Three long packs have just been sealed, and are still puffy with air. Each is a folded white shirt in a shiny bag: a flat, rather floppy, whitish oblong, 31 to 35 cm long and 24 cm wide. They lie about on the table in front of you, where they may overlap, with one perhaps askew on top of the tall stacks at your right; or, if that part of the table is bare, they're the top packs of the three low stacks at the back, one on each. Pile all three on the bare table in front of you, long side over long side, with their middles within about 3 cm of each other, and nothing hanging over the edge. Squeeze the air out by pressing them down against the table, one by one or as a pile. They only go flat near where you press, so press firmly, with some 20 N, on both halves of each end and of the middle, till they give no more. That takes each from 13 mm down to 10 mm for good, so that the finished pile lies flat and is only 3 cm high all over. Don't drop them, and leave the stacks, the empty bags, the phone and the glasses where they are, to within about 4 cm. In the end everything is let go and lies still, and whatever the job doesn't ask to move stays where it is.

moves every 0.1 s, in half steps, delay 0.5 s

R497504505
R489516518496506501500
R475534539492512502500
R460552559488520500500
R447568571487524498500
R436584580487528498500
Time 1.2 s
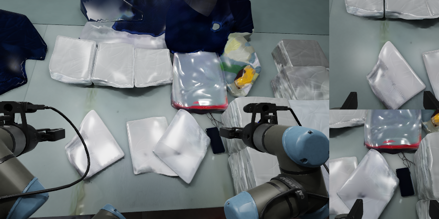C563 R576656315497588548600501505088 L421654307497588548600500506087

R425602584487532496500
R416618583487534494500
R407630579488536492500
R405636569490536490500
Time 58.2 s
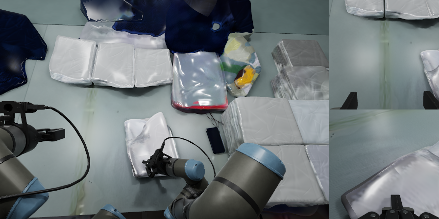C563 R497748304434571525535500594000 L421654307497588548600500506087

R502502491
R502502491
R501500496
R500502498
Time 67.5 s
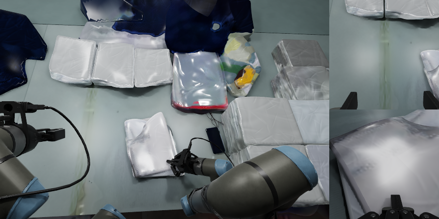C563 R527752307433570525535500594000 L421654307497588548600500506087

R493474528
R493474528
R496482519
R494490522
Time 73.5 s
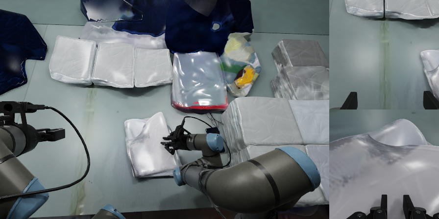C563 R520748333434571525535500594031 L421654307497588548600500506087

hold
hold
hold
hold
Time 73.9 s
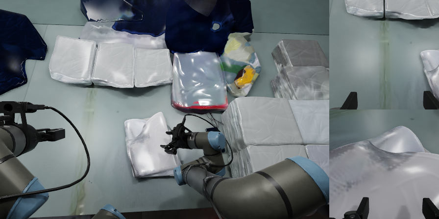C563 R520743333434571525535500594080 L421654307497588548600500506087

R498496500
R496492503498504498500
R491486508491510498500
R488478511487516494500
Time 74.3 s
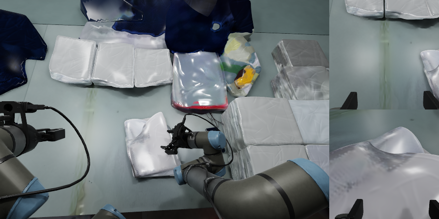C563 R520743333434571524535501594087 L421654307497588548600500506087

R484468511482520493500
R482458510482522489500
R482446510479526488500
R482436503477530486500
R485426497477536486500
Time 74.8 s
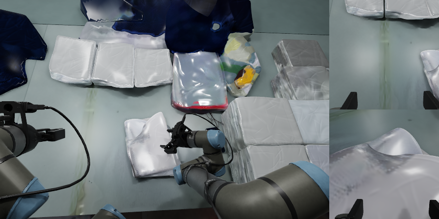C563 R519741334436572525539503592087 L421654307497588548600500506087

R489418488479538486500
R496410480481540485500
R503400473483542485500
R511394463484542483500
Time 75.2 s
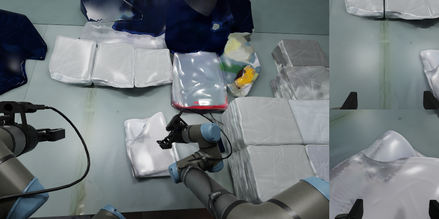C563 R516733336444579524552511585087 L421654307497588548600500506087

R522390455489544484500
R533390449491542483500
R542392443495542487500
R552394441497540486500
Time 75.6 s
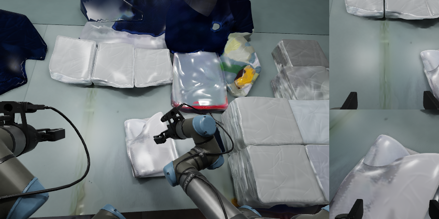C563 R515718333458587525572516568087 L421654307497588548600500506087

R560400440502540487500
R564406443504536489500
R565416445504532491500
R564426451505528493500
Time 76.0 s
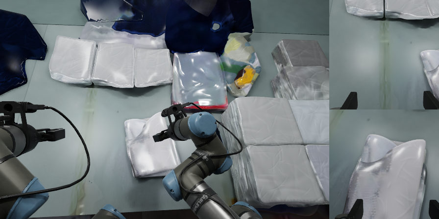C563 R519698325474593527589512545087 L421654307497588548600500506087

R557438458505524495500
R551452468506520497500
R538466476506514497500
R524480485504510497500
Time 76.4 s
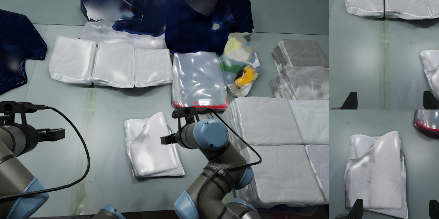C563 R530681315488594532597504523087 L421654307497588548600500506087

R509492494
hold
hold
hold
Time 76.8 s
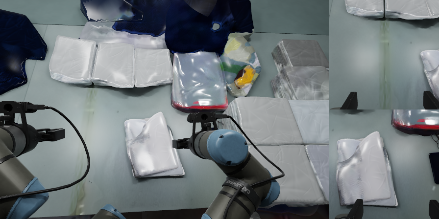C563 R540670307496593536600501508087 L421654307497588548600500506087

hold
hold
hold
hold
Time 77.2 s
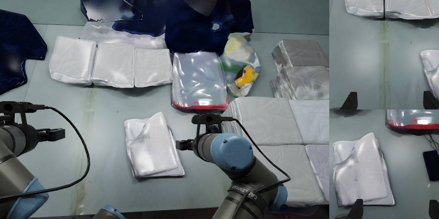C563 R542668306498593537600500505087 L421654307497588548600500506087

hold
hold
hold
hold
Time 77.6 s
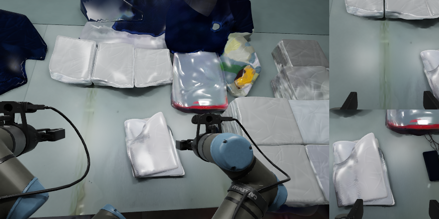C563 R542668306498593537600500505087 L421654307497588548600500506087

hold
hold
hold
hold
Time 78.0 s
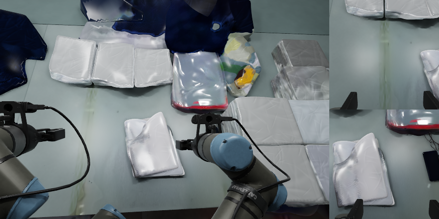C563 R542668306498593537600500505087 L421654307497588548600500506087

done
